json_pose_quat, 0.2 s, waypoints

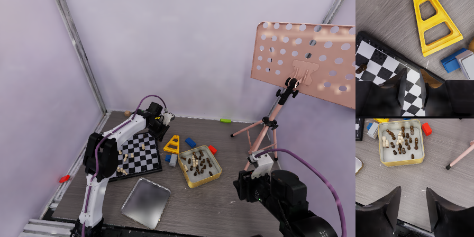R 183 -239 266, 80 29 -52, 34 -94 0, 45. L 473 114 95, 38 -31 -87, -61 -79 1, 23. Camera -89 -22 828, 71 5 -71, 9 -100 3
{"right": {"position": [0.183, -0.239, 0.266], "rotation": [0.086, -0.859, -0.152, -0.481], "gripper": 0.045}, "left": {"position": [0.473, 0.114, 0.095], "rotation": [0.086, 0.916, -0.313, 0.236], "gripper": 0.023}}

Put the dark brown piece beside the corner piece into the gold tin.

{"left": {"position": [0.492, 0.158, 0.109], "rotation": [0.077, 0.925, -0.256, 0.270]}}
